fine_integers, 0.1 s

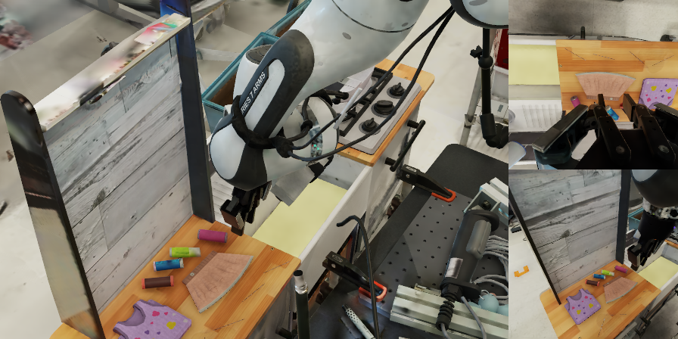R 520 155 165, 10 7 -99, -15 99 5, 33. Camera -5 795 1050, 45 -58 -68, -79 -62 0
52047,15518,16526,-2309,30268,916,3250

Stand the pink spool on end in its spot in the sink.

51291,14733,14220,-3153,30568,2338,3277
